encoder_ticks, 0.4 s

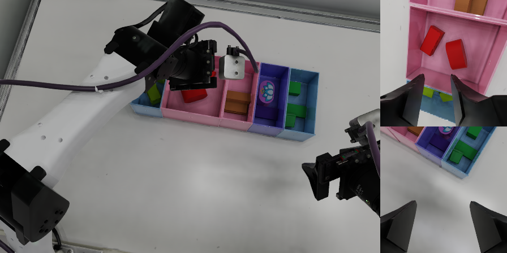R joints 6 66 53 -30 -19 -16, 308 -225 191, 65 40 -65, 52 -86 -1, 79. L joints -26 124 113 -48 14 54, 468 61 138, 33 -44 -84, -95 -18 -27, 41. Camera 187 21 746, 25 4 -97, 17 -99 0
2112,2798,2650,1704,1830,1860,79,1753,3460,3328,1500,2212,2660,41

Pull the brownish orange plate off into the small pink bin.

2112,2798,2650,1702,1830,1860,79,1931,3215,3037,1591,2293,2648,40
